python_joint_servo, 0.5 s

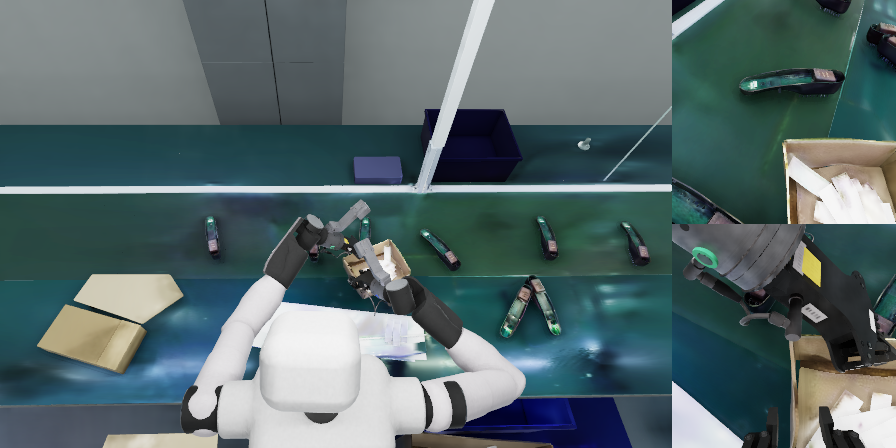R joints 19 50 -33 -127 86 55 -41, 421 -105 147, 57 36 -74, 47 -88 -6, 32. L joints -48 0 40 -64 -5 53 -51, 521 -145 126, 14 -71 -69, -91 -37 20, 6. Camera -120 -10 1258, 55 -2 -83, -2 -100 2
right.servo_j([0.334, 0.873, -0.583, -2.209, 1.507, 0.954, -0.711])
right.gripper.move(0.032)
left.servo_j([-0.833, -0.003, 0.697, -1.109, -0.085, 0.928, -0.896])
left.gripper.move(0.006)

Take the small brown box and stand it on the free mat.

right.servo_j([0.413, 0.950, -0.605, -2.265, 1.675, 0.933, -0.796])
left.servo_j([-0.833, -0.003, 0.697, -1.111, -0.084, 0.928, -0.895])
left.gripper.move(0.002)
